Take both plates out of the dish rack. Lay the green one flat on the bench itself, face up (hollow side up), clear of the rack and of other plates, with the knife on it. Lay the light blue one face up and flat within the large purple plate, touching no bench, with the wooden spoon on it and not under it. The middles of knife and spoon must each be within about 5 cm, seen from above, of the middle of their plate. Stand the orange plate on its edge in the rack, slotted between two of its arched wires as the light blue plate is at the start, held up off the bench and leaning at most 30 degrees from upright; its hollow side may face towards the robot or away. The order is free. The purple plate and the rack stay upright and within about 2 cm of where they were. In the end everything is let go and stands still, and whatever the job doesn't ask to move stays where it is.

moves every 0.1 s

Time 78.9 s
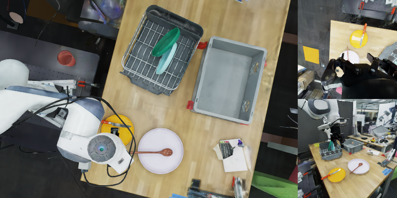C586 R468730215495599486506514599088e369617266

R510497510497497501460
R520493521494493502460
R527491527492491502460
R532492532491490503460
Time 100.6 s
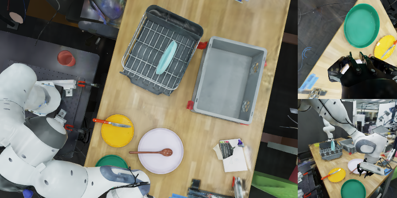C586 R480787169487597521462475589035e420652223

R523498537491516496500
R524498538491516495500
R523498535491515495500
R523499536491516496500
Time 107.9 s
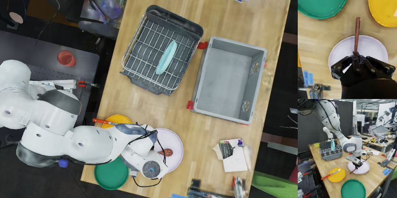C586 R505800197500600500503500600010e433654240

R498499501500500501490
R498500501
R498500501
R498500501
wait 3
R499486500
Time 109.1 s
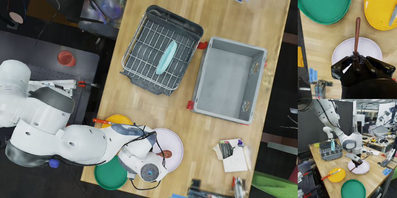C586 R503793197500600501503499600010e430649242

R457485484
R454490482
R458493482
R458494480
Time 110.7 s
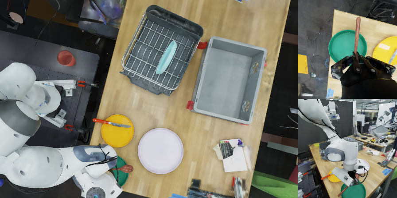C586 R451789178497600502503498600010e408635234

R469506480498500498490
R473508481498500498490
R479507482498500498490
R489511485497499498490
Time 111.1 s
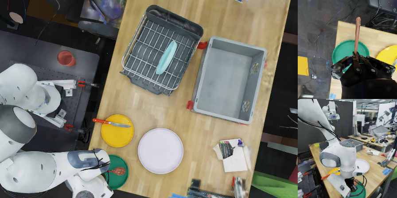C586 R441791175497600503504497600010e406635231

R497514488497499498490
R502516490497500498490
R505518491498500498490
R505518490498500498490
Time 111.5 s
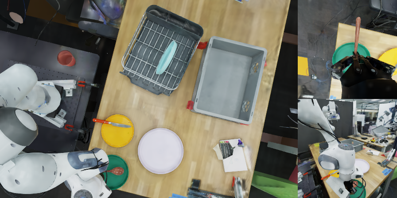C586 R439794175497600502503498600010e406636230

R506517489498500497490
R506517488498500497490
R507516487498500497490
R507513487498500498490
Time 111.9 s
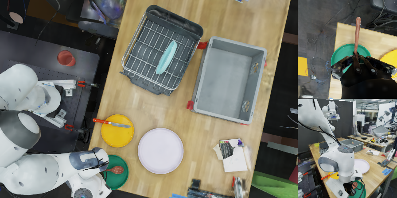C586 R439796175497600502503498600010e407637228

R508510487498500498490
R509508487498500498490
R509507487497500498490
R509507487497500498490
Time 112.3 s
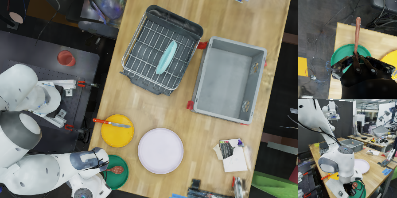C586 R439797175497600502503498600010e407638228

R509507487498500498490
R507507490
R505505492
R502503495
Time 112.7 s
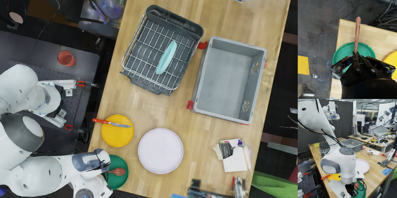C586 R441799172499600501503499600010e408640226

R501501498
hold
R500498501
R499498501
R499498501
R499498501
R499498501
R499498501
R499498501
R499498501
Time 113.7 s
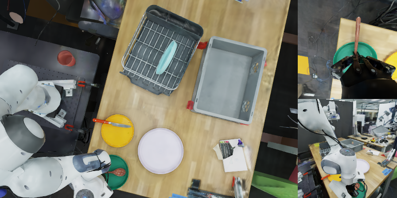C586 R441800171499600501503499600010e409640225

R499497501500500500522
R499496501500500500522
R499497502500500500522
R499497502500500500514
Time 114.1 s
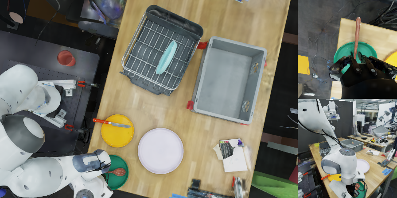C586 R441799171499600500503500600030e408640225

R498498502500500500505
R498498503
R498499503
R498499502
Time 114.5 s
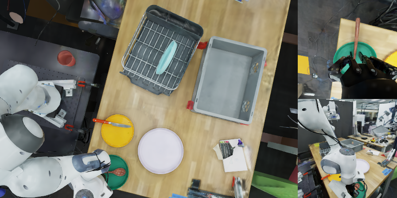C586 R441799172499600500503500600032e408640226

hold
hold
hold
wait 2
R500487500
